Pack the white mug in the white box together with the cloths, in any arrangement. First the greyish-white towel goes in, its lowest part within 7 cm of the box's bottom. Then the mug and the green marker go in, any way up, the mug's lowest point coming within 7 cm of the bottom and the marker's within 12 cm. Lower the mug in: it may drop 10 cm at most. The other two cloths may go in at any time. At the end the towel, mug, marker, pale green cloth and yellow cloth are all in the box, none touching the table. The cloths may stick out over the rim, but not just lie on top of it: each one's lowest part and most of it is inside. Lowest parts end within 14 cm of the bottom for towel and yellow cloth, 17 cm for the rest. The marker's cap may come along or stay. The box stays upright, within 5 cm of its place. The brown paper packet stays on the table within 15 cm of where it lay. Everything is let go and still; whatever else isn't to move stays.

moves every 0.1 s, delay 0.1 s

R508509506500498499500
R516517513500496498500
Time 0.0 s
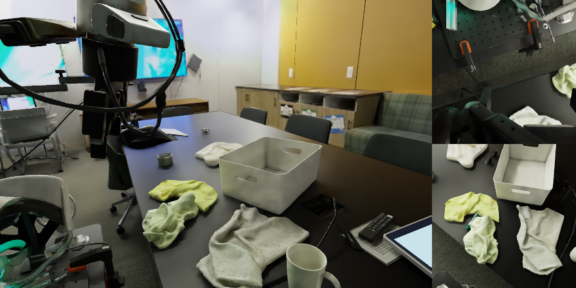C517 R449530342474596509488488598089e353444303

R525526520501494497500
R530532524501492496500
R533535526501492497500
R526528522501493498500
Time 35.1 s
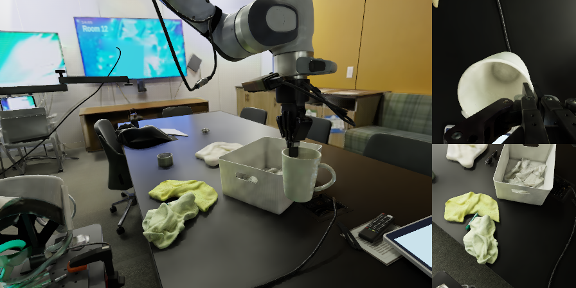C517 R540550382501599488482512598006e433450342

R502501550502484498495
R505501554502483498495
R508501542502486498495
R510501541502486498495
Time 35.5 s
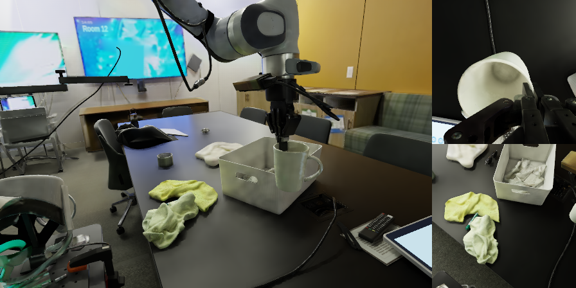C517 R537550394503599489471511595006e433451345

R511500542502485498495
R511500547502483498495
R511500540502486498495
R510500543502486498495
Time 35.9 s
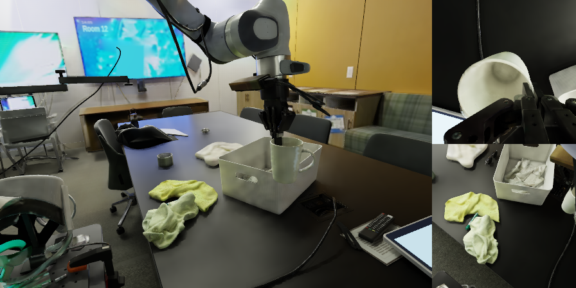C517 R536550407505599491457511590006e435454349

R510500544502485498495
R510499549502483498495
R509499541502486498495
R509500543501486498495
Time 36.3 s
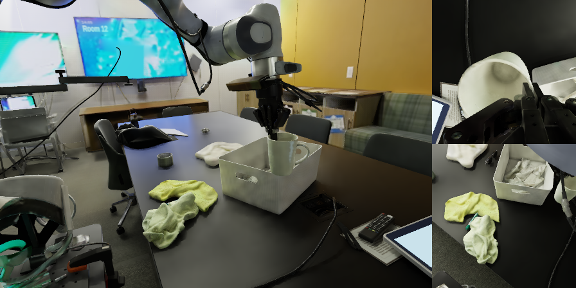C517 R536550419508599493446511584006e436457353

R509500544501485498495
R508500549501483498495
R508500540501486499495
R507500542501486499495
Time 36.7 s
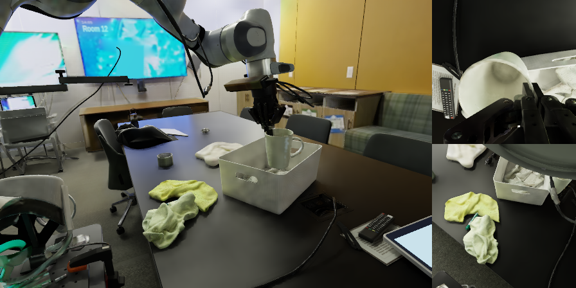C517 R536551430511599494437511577006e437461357

R508500543500486499495
R508500548500484499495
R507500540500487500495
R508509539500487500495
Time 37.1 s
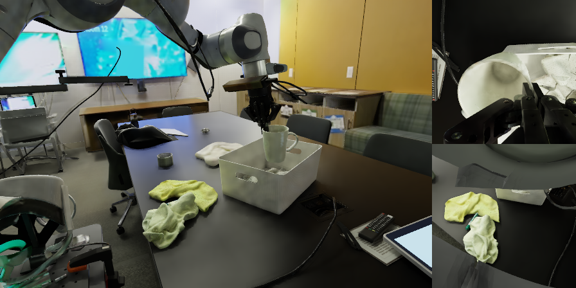C517 R535551443514599496427513568006e439468363

R509518538500487500495
R509525540500486499495
R509521532500489500495
R509528523500492500495
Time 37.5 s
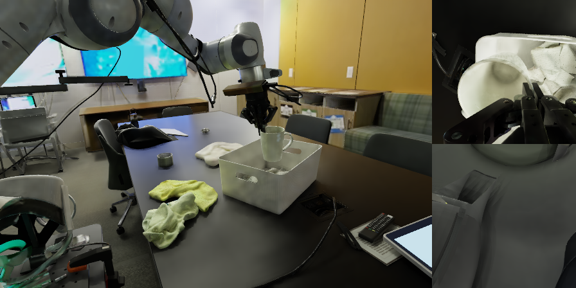C517 R535556452515599496421514560006e441475367

R510533515500495501495
R510540510500496501495
R510532508501496501495
R510535507502496500495
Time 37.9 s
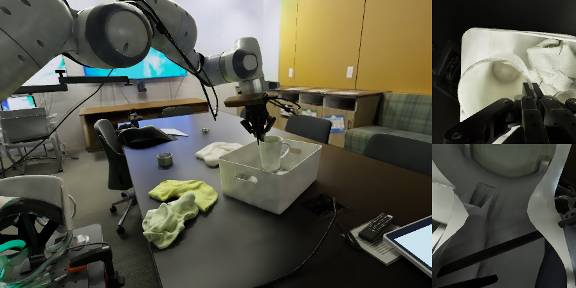C517 R535566455514599495419514557006e443483371

R511537507502497500495
R511542506502497500495
R510534505502498500495
R511536505502498499495
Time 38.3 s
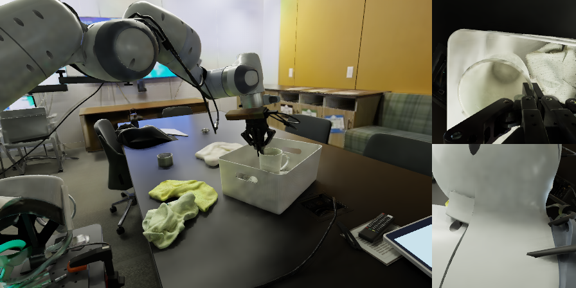C517 R535580456513599494418514556006e445490373

R512534505502498499495
R512533505
R512530505
R512524504
